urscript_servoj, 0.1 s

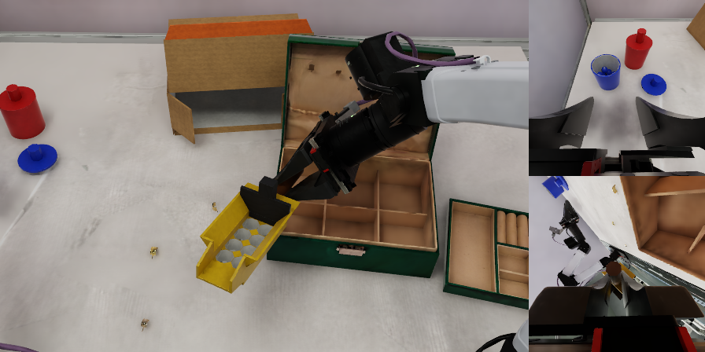R joints 26 96 61 -29 -45 63, 245 -23 135, -3 78 -62, -44 -57 -69, 18. L joints 34 104 23 64 33 11, 360 458 45, 97 3 -24, 3 -100 -1, 81. Camera -246 -5 699, 67 0 -74, 1 -100 1
servoj([0.4531, 1.6681, 1.0650, -0.4991, -0.7921, 1.1007]) # right
rq_move(200) # right
servoj([0.5910, 1.8205, 0.4029, 1.1152, 0.5768, 0.1848]) # left
rq_move(4) # left

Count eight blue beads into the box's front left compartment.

rq_move(240) # right
servoj([0.6081, 1.8526, 0.4584, 1.1084, 0.6066, 0.1838]) # left
rq_move(0) # left
